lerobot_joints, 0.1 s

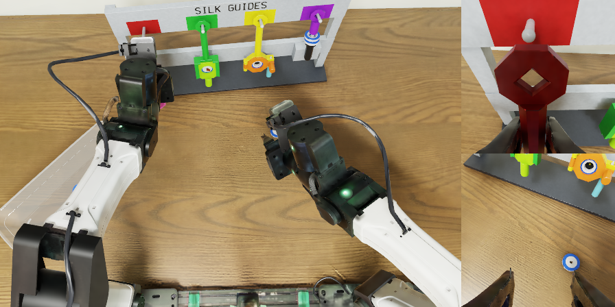R joints 34 72 46 -14 6 0, 322 -58 184, 69 33 -64, 46 -89 5, 39. L joints -11 91 58 5 -13 -7, 475 197 201, 88 7 -47, 7 -100 -1, 14. Camera 43 39 904, 32 -1 -95, -2 -100 0
{"right_j1.pos": 34.0, "right_j2.pos": 72.1, "right_j3.pos": 46.4, "right_j4.pos": -13.7, "right_j5.pos": 6.5, "right_j6.pos": 0.2, "right_grip.pos": 41, "left_j1.pos": -11.3, "left_j2.pos": 91.5, "left_j3.pos": 58.5, "left_j4.pos": 5.0, "left_j5.pos": -12.8, "left_j6.pos": -6.7, "left_grip.pos": 14}

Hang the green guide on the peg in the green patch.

{"right_j1.pos": 29.2, "right_j2.pos": 60.9, "right_j3.pos": 38.7, "right_j4.pos": -24.3, "right_j5.pos": -5.2, "right_j6.pos": -8.3, "right_grip.pos": 42, "left_j1.pos": -11.2, "left_j2.pos": 91.9, "left_j3.pos": 60.2, "left_j4.pos": 4.6, "left_j5.pos": -13.4, "left_j6.pos": -7.4, "left_grip.pos": 0}
